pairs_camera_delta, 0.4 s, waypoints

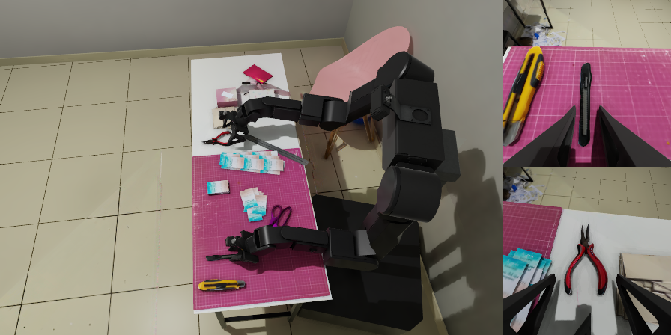R -101 -139 1494, -62 53 58, -22 -83 52, 93. L -66 301 1235, -70 44 56, -11 -84 53, 35. Camera 1223, 0 -53 -85

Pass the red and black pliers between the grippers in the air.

R: position x=-4 y=+15 z=+18 rotation rx=+0.1 ry=+0.1 rz=-0.7 grip=+1 | L: grip=+1
